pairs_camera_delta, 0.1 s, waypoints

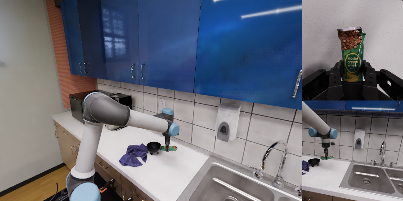R 122 350 1073, 3 96 27, -14 27 -95, 36. Camera 751, 0 -96 -27

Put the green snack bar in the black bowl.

position x=-40 y=-7 z=+60 rotation rx=-0.2 ry=-8.0 rz=-17.7 grip=-36
